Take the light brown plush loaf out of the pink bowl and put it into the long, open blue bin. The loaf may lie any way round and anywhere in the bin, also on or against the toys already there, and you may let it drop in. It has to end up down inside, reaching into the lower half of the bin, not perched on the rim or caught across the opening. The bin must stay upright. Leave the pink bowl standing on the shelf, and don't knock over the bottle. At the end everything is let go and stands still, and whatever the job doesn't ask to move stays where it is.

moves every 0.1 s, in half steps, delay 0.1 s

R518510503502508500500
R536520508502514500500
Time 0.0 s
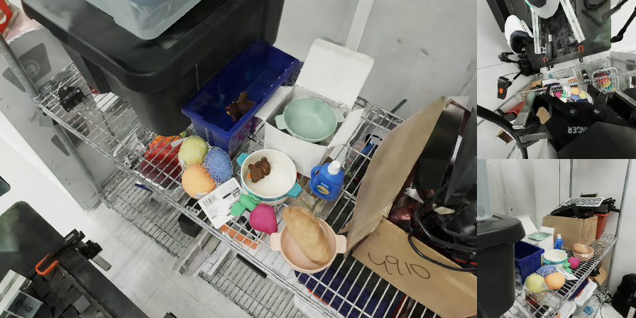C560 R426612310522597485445524580084e359531212

R587546516506534502500
R631566524508550502500
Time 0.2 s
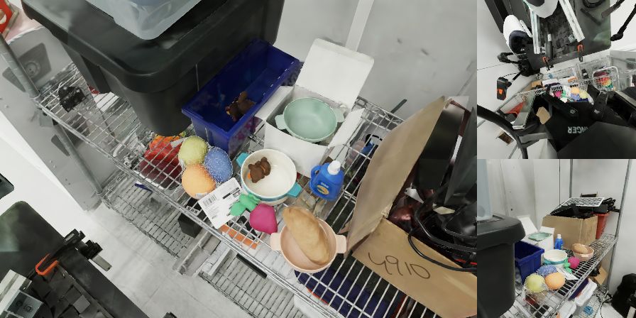C560 R427613311521597486447523582084e360531213

R671586530510564504500
R686598537510570506500
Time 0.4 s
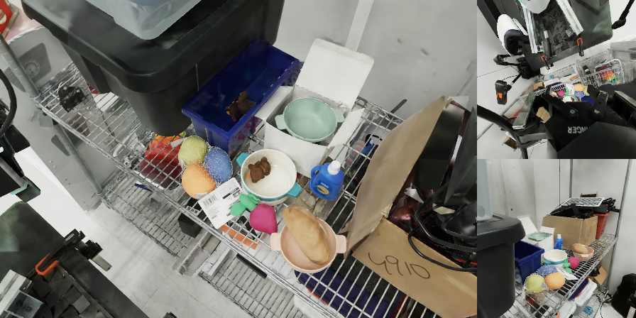C560 R436618312520597487458521588084e363529219

R692602545510574506500
R694602551510574506500
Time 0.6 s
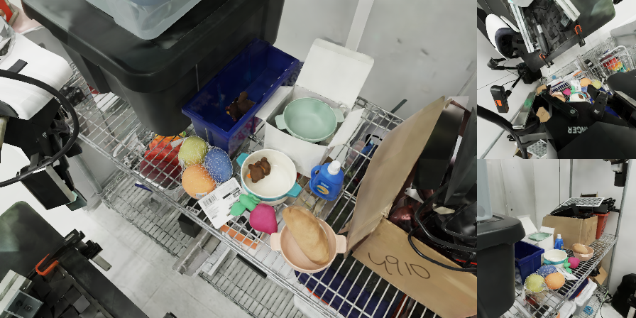C560 R449625313517598487474517595084e370526228

R694602553512574507500
R694602555512574507500
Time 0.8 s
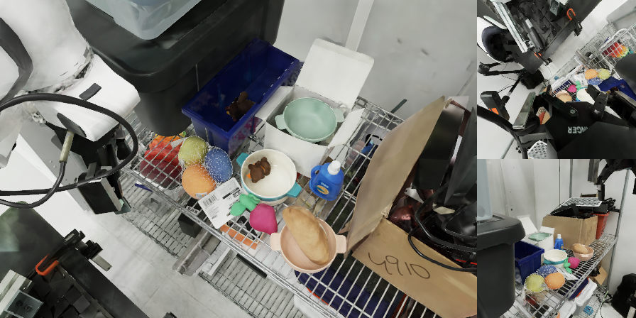C560 R463633316513598488491514599084e382525237

R694604555512574507500
R694608555512574507500
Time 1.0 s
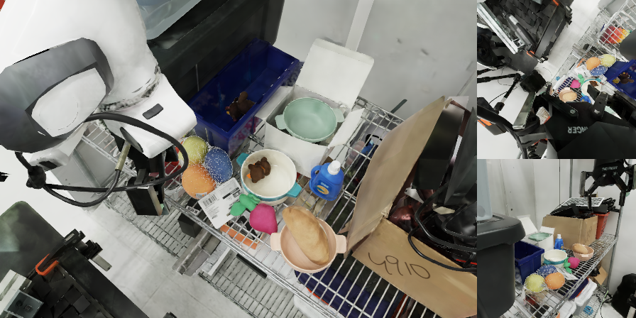C560 R476640318509599489509510599084e395526244

R694612555512576505500
R696616554512576505500
